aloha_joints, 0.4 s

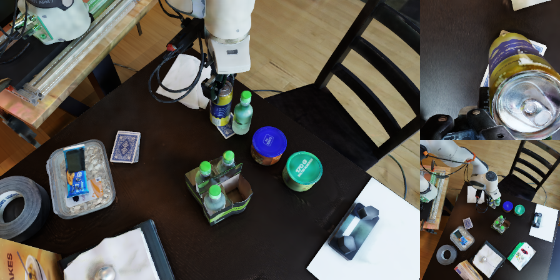R joints 12 21 -12 -129 7 150 2, 536 -10 136, -1 -1 -100, 12 99 -1, 58. Camera 743 -429 774, -23 40 -89, 87 50 0
[0.212, 0.372, -0.218, -2.256, 0.127, 2.613, 0.030, 0.67]

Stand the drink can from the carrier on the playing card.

[0.201, 0.366, -0.208, -2.269, 0.134, 2.626, 0.018, 0.22]
